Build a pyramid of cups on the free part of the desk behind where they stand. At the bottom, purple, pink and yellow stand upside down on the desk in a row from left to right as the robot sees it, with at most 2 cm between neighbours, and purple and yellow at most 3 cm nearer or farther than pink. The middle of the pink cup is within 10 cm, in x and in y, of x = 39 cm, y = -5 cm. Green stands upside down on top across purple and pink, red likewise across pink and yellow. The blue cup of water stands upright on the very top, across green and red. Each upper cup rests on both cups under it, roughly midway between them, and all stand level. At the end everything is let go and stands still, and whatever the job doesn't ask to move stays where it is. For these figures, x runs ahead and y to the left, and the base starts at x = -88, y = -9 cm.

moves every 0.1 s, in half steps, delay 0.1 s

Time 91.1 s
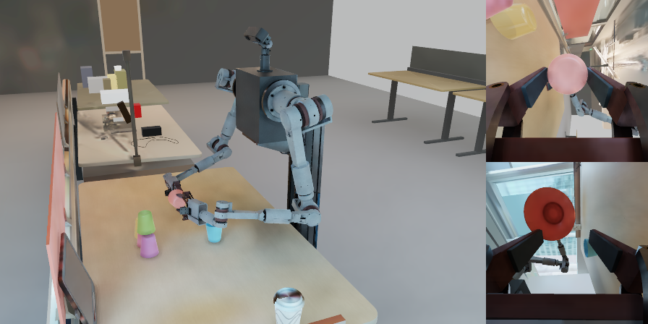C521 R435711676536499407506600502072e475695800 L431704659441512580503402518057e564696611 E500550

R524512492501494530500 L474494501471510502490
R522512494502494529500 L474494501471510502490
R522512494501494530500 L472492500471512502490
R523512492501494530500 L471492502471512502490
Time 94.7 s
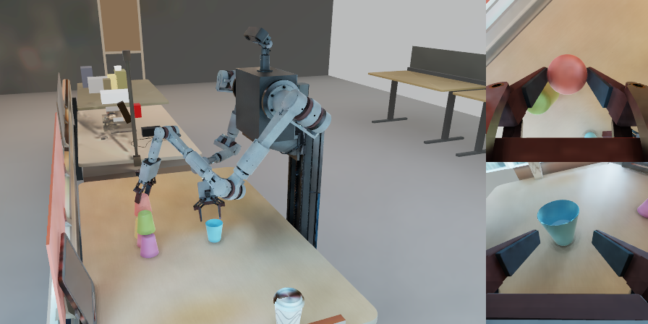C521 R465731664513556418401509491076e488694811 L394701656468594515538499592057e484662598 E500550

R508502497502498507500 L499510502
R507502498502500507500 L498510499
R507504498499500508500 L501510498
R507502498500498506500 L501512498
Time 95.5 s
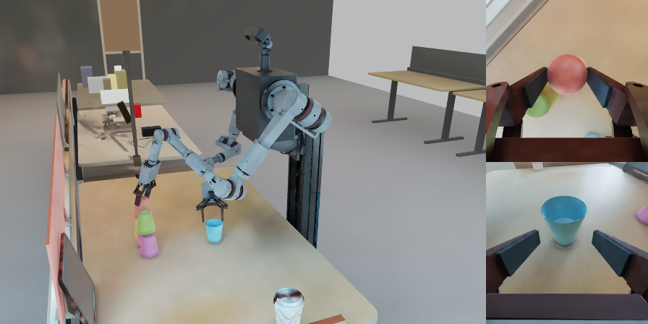C521 R468732664509558419401500489076e490694812 L394703656468594513539500592057e485663599 E500550

L501504498
L500504500
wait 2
R503504493
R506510485
R510512480
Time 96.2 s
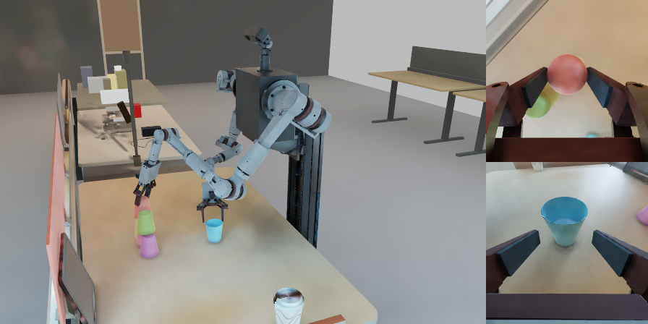C521 R468733663509557419401500489077e491694811 L393703656468594514539500592057e485663600 E500550

R508512480
R506512479
R504512480
R504512480
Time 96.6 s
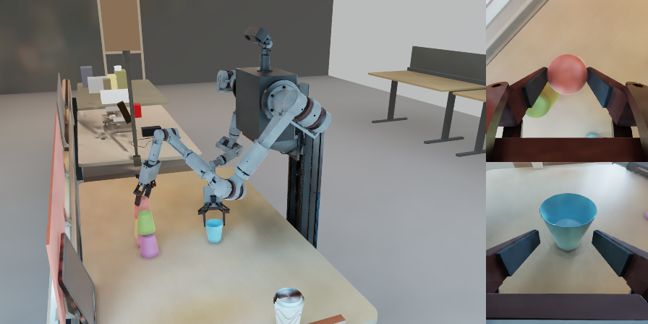C521 R470736658509557419401500489077e491695807 L393703656468594514539500592057e485663600 E500550

R504512480
R502512479
R502514477
R502512479
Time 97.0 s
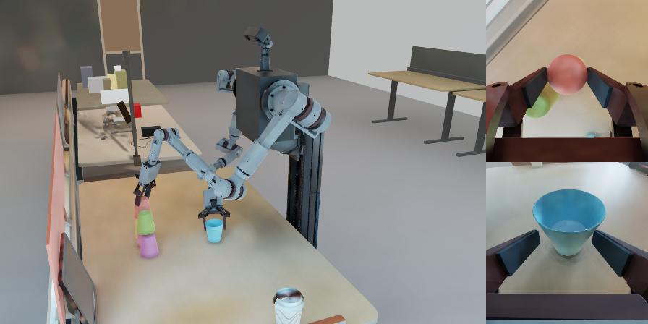C521 R470739654509557419401500489077e491696804 L393703656468594514539500592057e485663600 E500550

R503512482
R502506490500500500460
R501500496500500500460
R500498500500500500460
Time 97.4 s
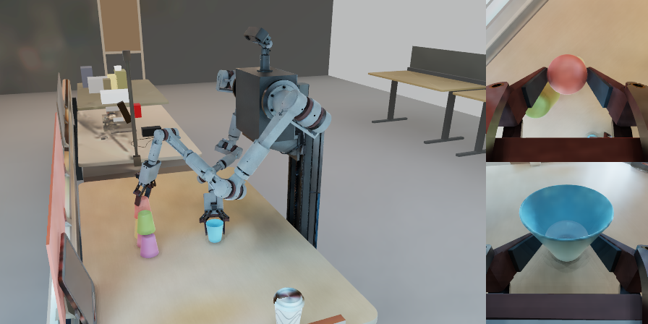C521 R471740651509557419401500489068e491696801 L393703656468594514539500592057e485663600 E500550

R500500500500500500460
R500500500500500500460
R500498500500500500460
hold
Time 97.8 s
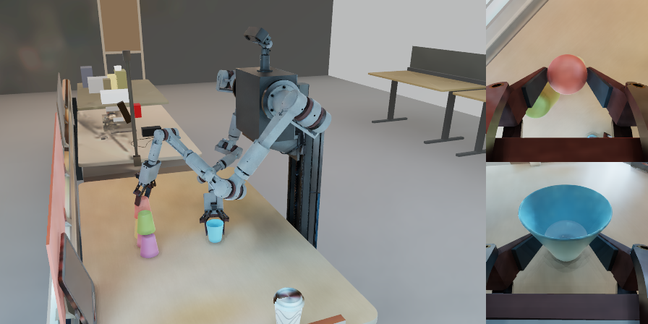C521 R471740651509557419401500489065e490696801 L393703656468594514539500592057e485663600 E500550

hold
R498486499
R496474500
R492472499 L500510500
R490472498 L498522499
R484476498 L499526497
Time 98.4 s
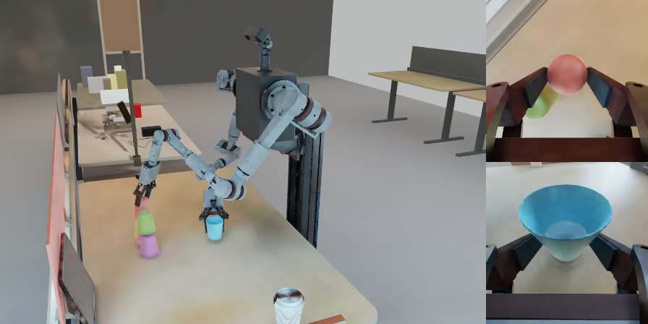C521 R470737652509558419401500489065e490696800 L393705656469594514539499592057e485664600 E500550

R479478498 L501522498
R477478498 L500520500
R477478498 L500520500e508510512
R477478498 L500512500498500499516e506508513
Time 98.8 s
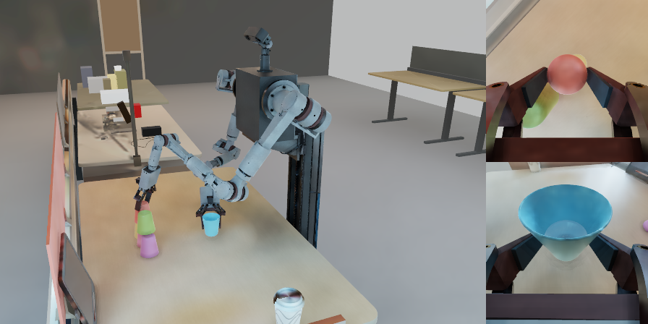C521 R466732651509558419401500489065e487696799 L393710655469594514539500592057e487665600 E500550

R477480498 L502504501498500499516
R477480498 L500500500500500500515
R477482498 L500498500500500500506
R465476495 L500486500
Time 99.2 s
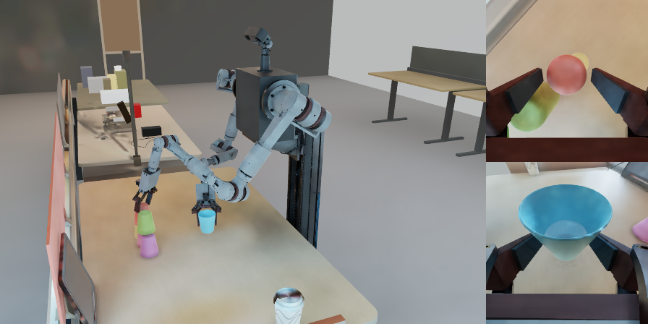C521 R462728650509558419401500489065e483696798 L393711655469594513539500592071e487666601 E500550

R457470496 L500476500
R439458496 L504454491503502503500
R428450493 L506434479504504506500
R419444492 L513426456506506511500
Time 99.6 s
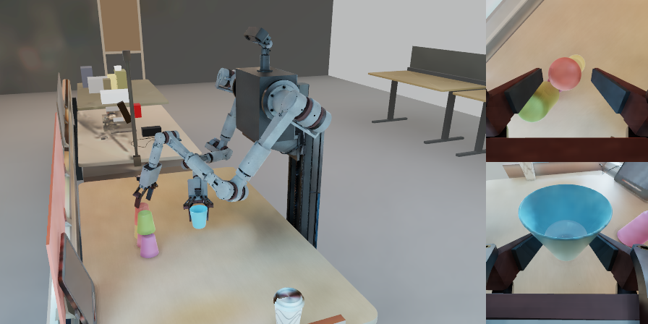C521 R454723650509558419401500488065e476696795 L394706656468594514540500592071e487665600 E500550

R421444493 L520424443509508514500
R423446494 L525430430509508516500
R421446493 L526434428511510517500
R421444493 L526438427511510517500
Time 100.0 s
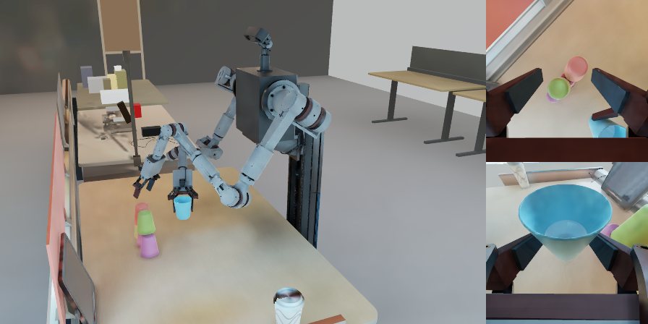C521 R438711649509558419401500489065e463693791 L397690645460589522546499589071e491666588 E500550

R421444493 L525436424511508517500
R424446492 L527436425511508517500
R422446491 L525436424510508519500
R421444493 L526436427510510519500
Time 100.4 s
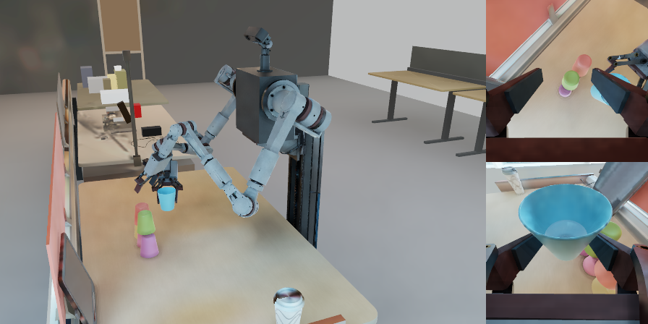C521 R420700647509558419401500489065e449687785 L404675628451580533554498584071e503667572 E500550

R423444494 L527438425511510517500
R428448493 L525436424511508517500
R426444493 L525438426511508517500
R442458495 L520454443506506511500
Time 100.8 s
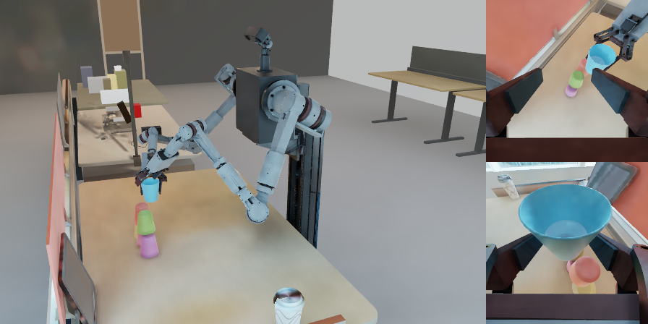C521 R404689646509558419401500489065e437681780 L409661614444570544561499579071e514666561 E500550

R458470497 L514466458505502508500
R477484498 L506482479502502505500e512502496
R493492497 L501496492
hold
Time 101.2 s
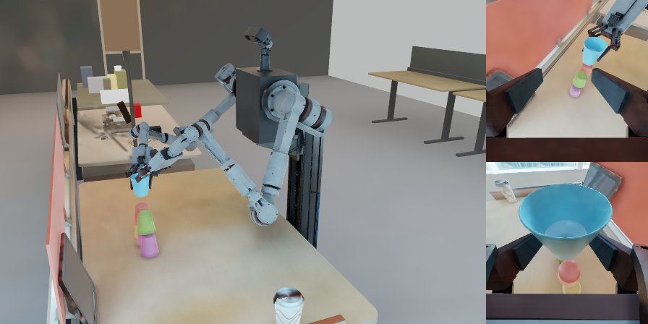C521 R397684645508558419401500489065e431676777 L412655605440565547562500578071e519666556 E500550

hold
hold
R502510501
R503520499
R503526497
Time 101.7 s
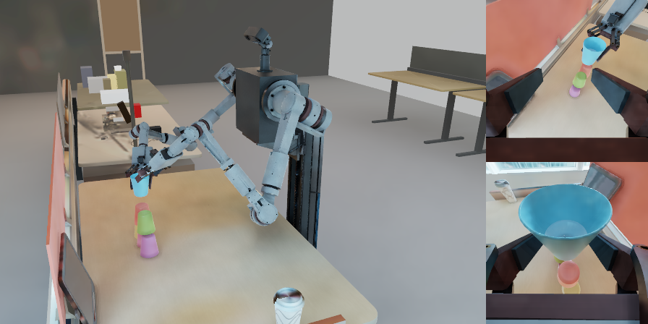C521 R397684645508557419401499489065e431677777 L412655606440565547563500578071e519666556 E500550

R503528497
R503526497
R503526497
R503526497
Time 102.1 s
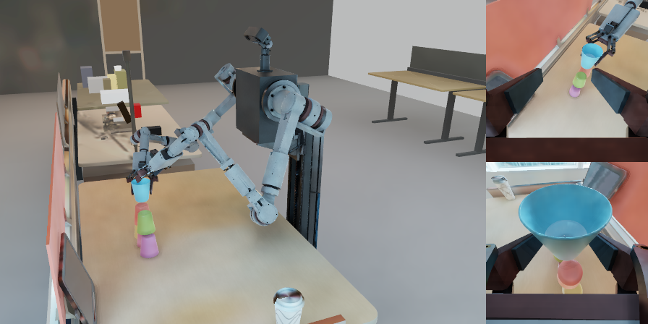C521 R397690644508557419401499489065e434678777 L412655606440565547563500578071e519666556 E500550

R503526497
R503524499
R502522501
R502516501
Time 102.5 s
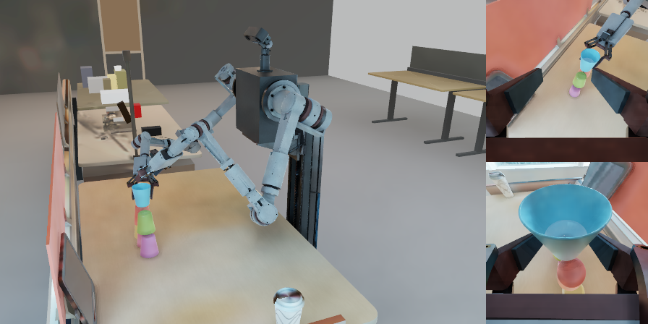C521 R398695644508558419401499489065e436680778 L412655606440565547563500578071e519666556 E500550

R500510500
R500508500
R500508500
R500506500500500500514
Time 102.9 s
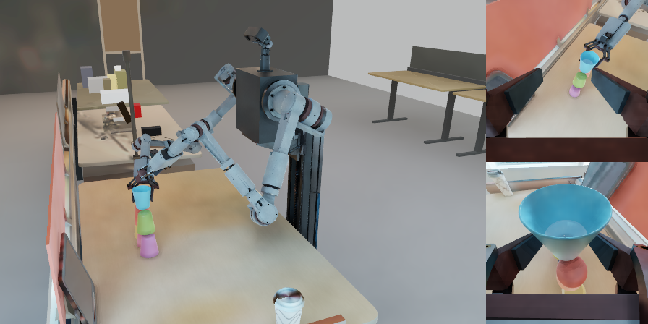C521 R397698644508558419401499489065e436680778 L412655606440565547563500578071e519666556 E500550

R502502501500500500514
R502500501500500500512
R500500500501500498505
hold
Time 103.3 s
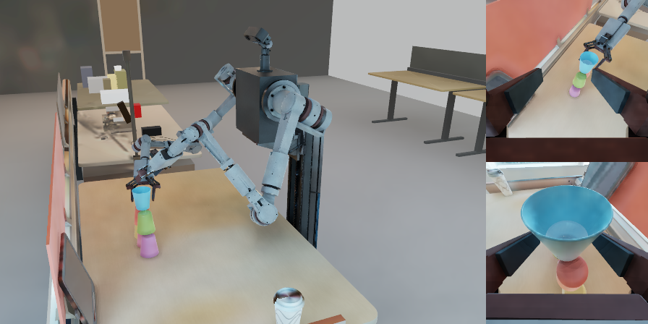C521 R398698644508557419401499489077e437680778 L412655606440565547563500578071e519666556 E500550

hold
R499490514
R498480527
R496474533
R494474538
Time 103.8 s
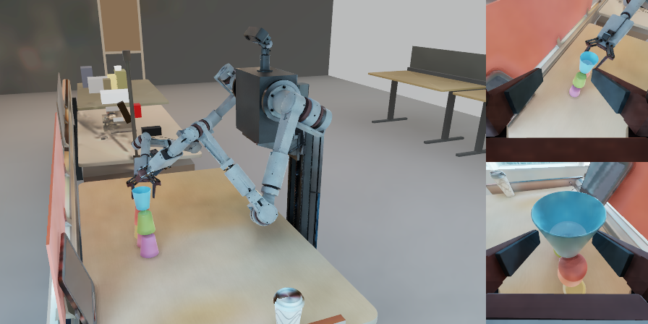C521 R398696646509557419401500489077e436680780 L412655606440565547563500578071e519666556 E500550

R493470545
R492466548
R491460557
R489456562
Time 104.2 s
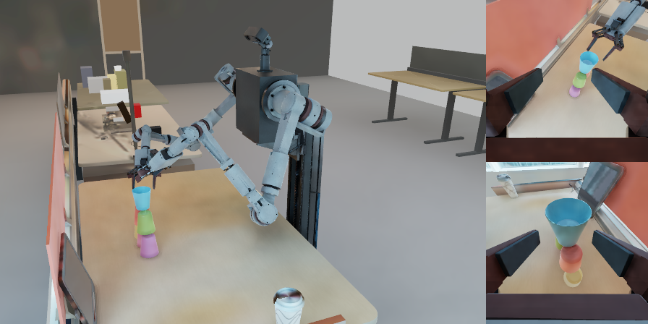C521 R397690655509557419401500489077e435680786 L412655606440565547563500578071e519666556 E500550

R491466550
R493476534
R496488516
R498498506
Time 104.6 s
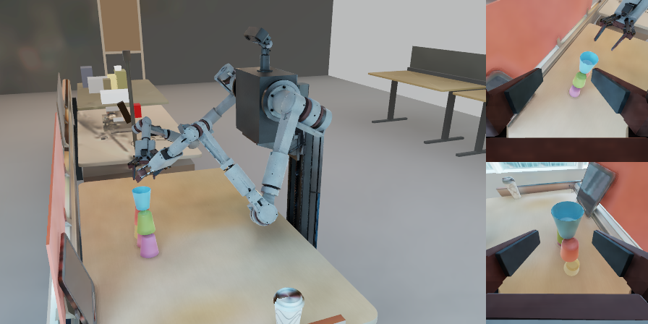C521 R395682665509557419401500489077e433678793 L412655606440565548563500578071e519666556 E500550

hold
hold
hold
hold
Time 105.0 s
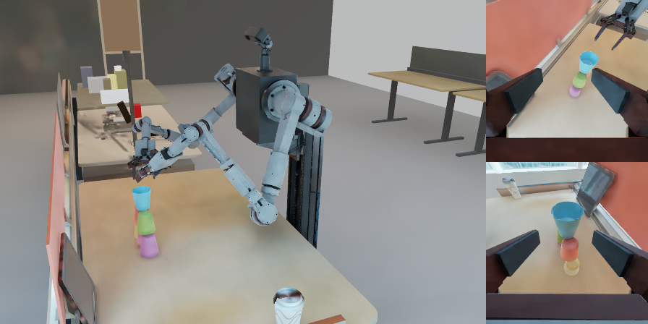C521 R395682666509557419401500489077e433678794 L412655606440565548563500578071e519666556 E500550

hold
hold
hold
hold
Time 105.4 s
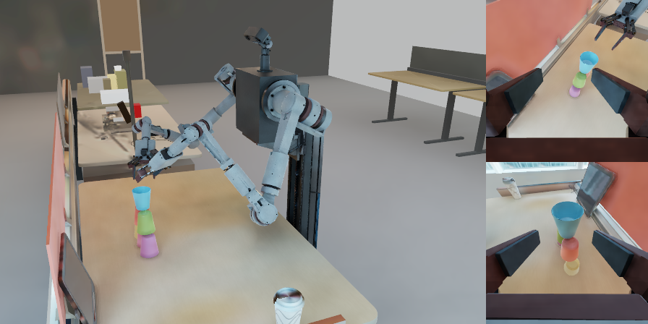C521 R395682666509557419401500489077e433678794 L412655606440565548563500578071e519666556 E500550

hold
hold
hold
hold
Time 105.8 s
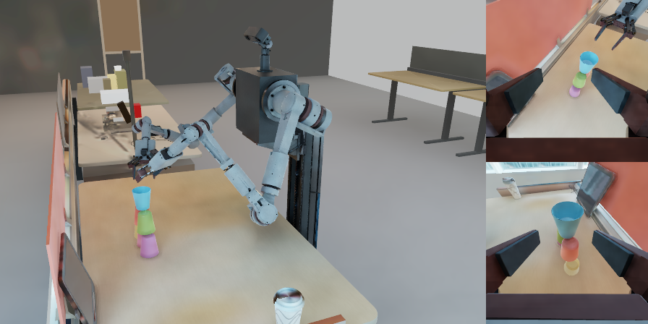C521 R395682666509557419401500489077e433678794 L412655606440565548563500578071e519666556 E500550

done
